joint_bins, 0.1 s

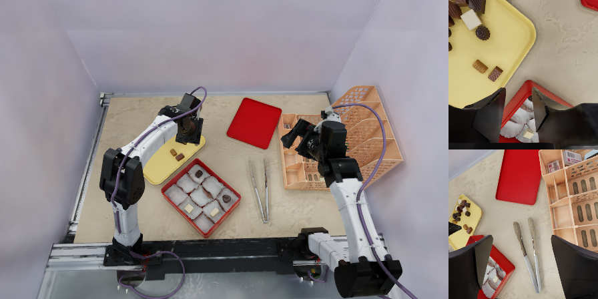R joints 2 57 59 -35 -5 27, 309 -261 251, 82 11 -56, -17 -89 -42, 87. L joints -28 113 98 -51 -6 -16, 400 108 121, 40 -10 -91, -17 -98 3, 41. Camera -144 10 979, 51 -3 -86, -3 -100 2

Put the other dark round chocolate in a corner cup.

128 128 128 128 128 128 255 134 142 146 124 125 123 119
